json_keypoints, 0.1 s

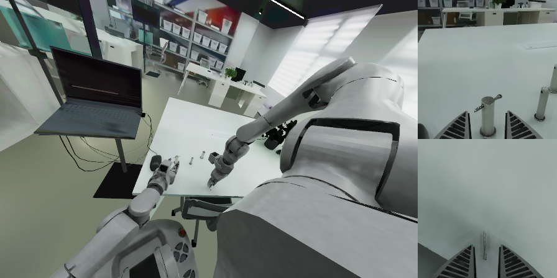R 230 -395 37, 0 0 -100, 7 -100 0, 27. L 440 -240 72, 68 -64 -36, -69 -72 0, 40. Base. Head -38 45. Camera 51 -15 659, 53 -59 -61, -53 -79 31
{"right": {"points": [229.3, -394.7, 156.6, 228.1, -371.1, 36.6, 231.2, -418.3, 36.6]}, "left": {"points": [358.4, -163.1, 115.1, 418.9, -262.0, 71.9, 460.3, -218.4, 72.0]}, "base": [0.0, 0.0, 0.000], "head": [-0.661, 0.790]}

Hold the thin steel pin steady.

{"right": {"points": [228.9, -393.6, 156.9, 227.6, -368.6, 36.9, 230.8, -418.5, 36.9]}, "left": {"points": [358.4, -163.2, 115.1, 418.3, -262.7, 72.0, 460.9, -218.0, 72.2]}}
